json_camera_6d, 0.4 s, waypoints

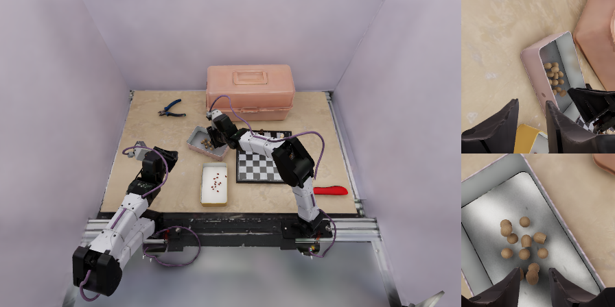R -75 -64 1057, -49 -17 85, 80 -46 37, 27. L -242 7 933, -6 -53 84, 57 -71 -41, 27. Camera 962, 1 -48 -88
{"right": {"position": [-0.075, -0.064, 1.057], "rotation": [-0.334, -0.869, -0.364, 0.803, -0.465, 0.373], "gripper": 0.027}, "left": {"position": [-0.242, 0.007, 0.933], "rotation": [-0.822, -0.455, -0.342, 0.566, -0.712, -0.415], "gripper": 0.027}}

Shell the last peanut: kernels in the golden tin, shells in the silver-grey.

{"right": {"position": [-0.068, -0.109, 0.966], "rotation": [-0.322, -0.866, -0.383, 0.805, -0.463, 0.370], "gripper": 0.028}, "left": {"position": [-0.242, 0.007, 0.933], "rotation": [-0.822, -0.455, -0.342, 0.566, -0.712, -0.415], "gripper": 0.028}}
